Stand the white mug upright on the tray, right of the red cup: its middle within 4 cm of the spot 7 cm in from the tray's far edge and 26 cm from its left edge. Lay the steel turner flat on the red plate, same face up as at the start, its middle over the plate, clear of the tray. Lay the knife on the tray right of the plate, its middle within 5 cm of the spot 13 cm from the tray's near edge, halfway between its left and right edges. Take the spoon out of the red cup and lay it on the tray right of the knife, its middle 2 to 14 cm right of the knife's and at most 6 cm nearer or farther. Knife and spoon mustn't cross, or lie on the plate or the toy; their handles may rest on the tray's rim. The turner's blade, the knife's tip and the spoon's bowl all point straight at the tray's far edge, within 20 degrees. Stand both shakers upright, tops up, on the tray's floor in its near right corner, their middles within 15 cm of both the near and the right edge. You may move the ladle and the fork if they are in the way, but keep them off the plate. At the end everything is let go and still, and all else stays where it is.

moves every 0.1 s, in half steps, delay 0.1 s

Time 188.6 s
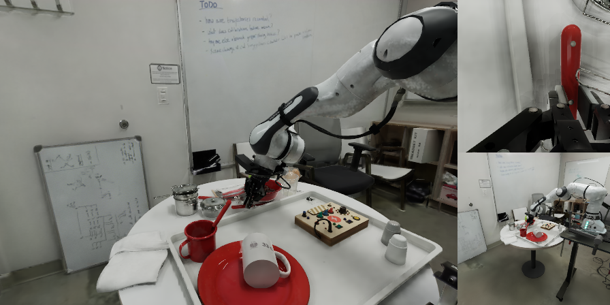C515 R519607441460591496466489594013e597490354

R469434474491490519490
R462430471491492519490
R457426466490492517490
R463420464492494512490
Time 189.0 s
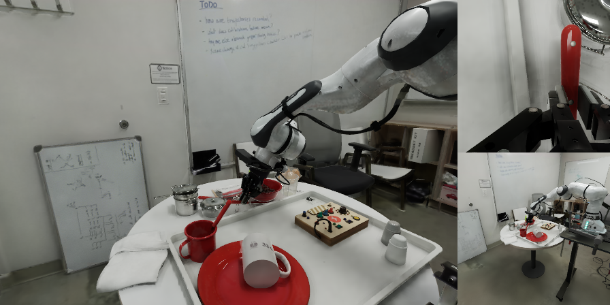C515 R513600438451587492466489593013e599487355

R474414463495494504490
R480408463
R484404463498498496490
R492426471e494408490
